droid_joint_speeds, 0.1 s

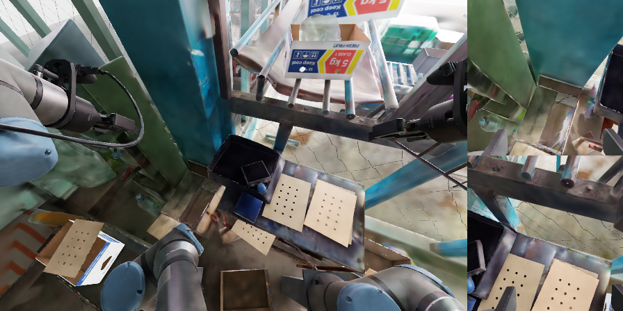R joints -72 -54 -111 -79 84 16, 371 -358 443, 47 1 -88, 1 -100 -1, 87. L joints -45 -53 -111 -86 72 41, 369 362 441, 48 -1 -88, 0 -100 1, 88. Camera 69 3 778, 56 7 -83, 8 -100 -4

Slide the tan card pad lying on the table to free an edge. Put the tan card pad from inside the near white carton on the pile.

[-0.04, -0.06, -0.09, 0.11, 0.12, -0.54, 0.00, 0.04, 0.01, -0.27, 0.30, 0.26, 0.00, 0.00]
